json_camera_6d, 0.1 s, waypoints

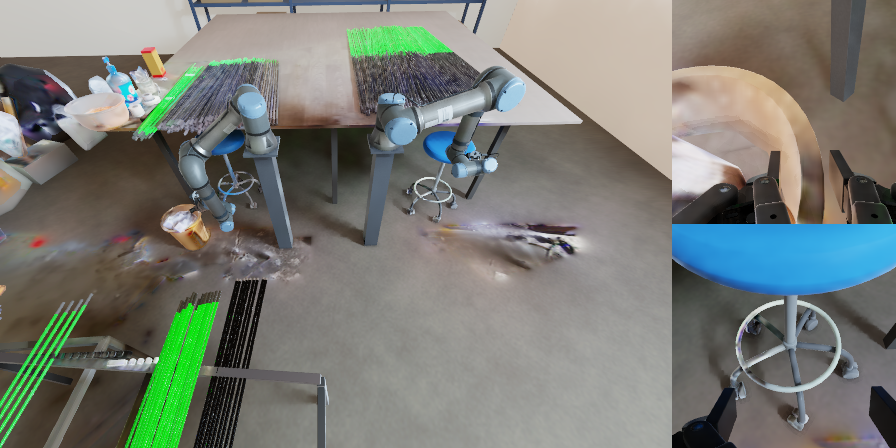R 755 -310 1622, -1 -7 100, 100 -1 1, 88. L -951 -109 1819, -67 5 74, 63 -49 60, 35. Camera 759, 0 -65 -76
{"right": {"position": [0.755, -0.310, 1.622], "rotation": [-0.010, -0.997, -0.070, 1.000, -0.011, 0.006], "gripper": 0.088}, "left": {"position": [-0.951, -0.109, 1.819], "rotation": [-0.398, -0.869, -0.296, 0.632, -0.493, 0.598], "gripper": 0.035}}

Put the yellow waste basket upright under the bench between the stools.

{"right": {"position": [0.755, -0.310, 1.622], "rotation": [-0.007, -0.998, -0.067, 1.000, -0.008, 0.004], "gripper": 0.088}, "left": {"position": [-0.952, -0.108, 1.822], "rotation": [-0.399, -0.868, -0.295, 0.633, -0.494, 0.596], "gripper": 0.014}}
